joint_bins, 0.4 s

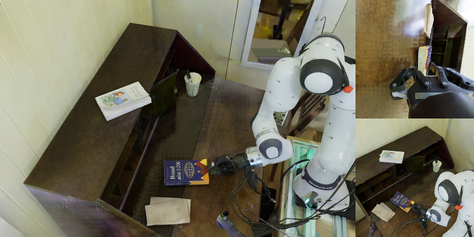R joints -20 16 12 -167 153 112 -94, 423 56 18, 86 32 -40, 38 14 91, 51. Camera 378 709 1137, 18 -61 -77, -96 -29 0

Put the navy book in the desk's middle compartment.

127 131 129 130 128 127 127 146
